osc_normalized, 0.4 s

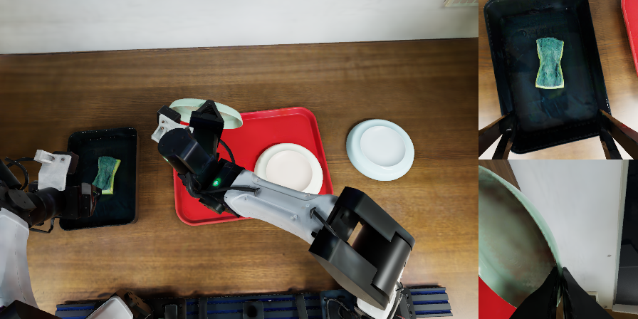R 418 78 212, 97 -12 -20, 17 -25 95, 5. L 262 373 128, 45 -12 -88, -12 -99 7, 78. Camera 66 24 790, 36 -1 -93, -4 -100 -1

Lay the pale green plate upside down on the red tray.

[-0.014, 0.033, -0.091, -0.145, -0.124, 0.086, 1.00, 0.001, -0.002, -0.001, -0.003, -0.002, 0.008, -0.68]
